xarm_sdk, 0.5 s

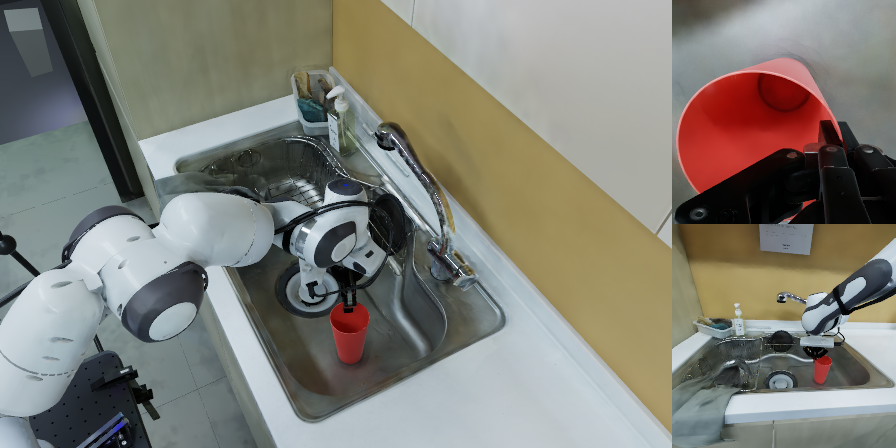R 665 116 -59, -5 -15 -99, 43 89 -15, 4. Camera 273 -499 1059, 33 57 -75, 87 -49 1
arm.set_servo_cartesian([665.2, 116.1, -58.9, -171.2, 1.3, 154.6])
arm.set_gripper_position(38)

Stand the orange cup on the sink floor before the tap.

arm.set_servo_cartesian([669.7, 115.1, -61.9, -171.3, 0.5, 155.4])
arm.set_gripper_position(3)
